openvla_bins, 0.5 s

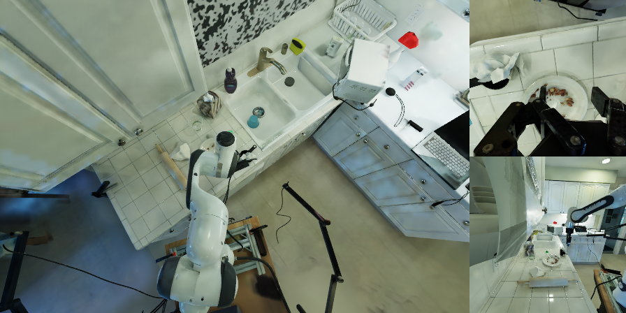R -57 36 1083, -6 30 95, -89 42 -19, 60. Camera 1258, 0 -30 -95

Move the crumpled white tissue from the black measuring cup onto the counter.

162 114 159 129 135 131 183
